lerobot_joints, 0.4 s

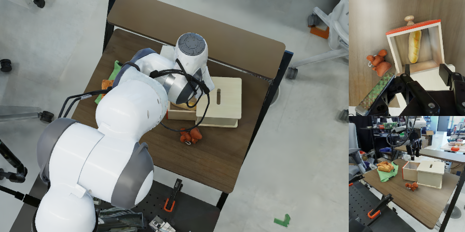R joints 4 34 -6 -109 4 145 76, 641 -20 157, 3 1 -100, 98 18 3, 56. Camera 173 -187 1412, 28 13 -95, 43 -90 0
{"j1.pos": 3.6, "j2.pos": 33.7, "j3.pos": -5.9, "j4.pos": -108.5, "j5.pos": 3.7, "j6.pos": 144.7, "j7.pos": 76.2, "grip.pos": 63}

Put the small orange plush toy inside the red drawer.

{"j1.pos": -5.9, "j2.pos": 23.6, "j3.pos": -0.9, "j4.pos": -124.0, "j5.pos": 6.8, "j6.pos": 152.3, "j7.pos": 49.2, "grip.pos": 77}
